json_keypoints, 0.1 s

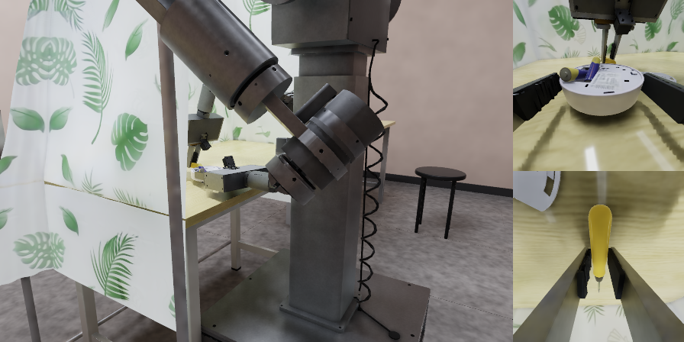R 407 19 36, 33 2 -94, 2 100 3, 19. L 265 81 33, 96 -27 -9, -27 -96 -3, 92. Camera -369 835 278, 52 -82 -24, -84 -54 0
{"right": {"points": [366.7, 17.4, 148.7, 406.4, 0.1, 35.1, 407.3, 38.9, 36.2]}, "left": {"points": [149.3, 113.3, 43.8, 249.4, 27.3, 31.7, 279.7, 135.6, 34.8]}}

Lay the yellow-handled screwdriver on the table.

{"right": {"points": [367.4, 16.8, 149.2, 406.7, 4.5, 35.8, 406.6, 29.3, 35.8]}, "left": {"points": [149.4, 113.3, 43.8, 251.2, 33.6, 31.9, 277.9, 129.2, 34.7]}}
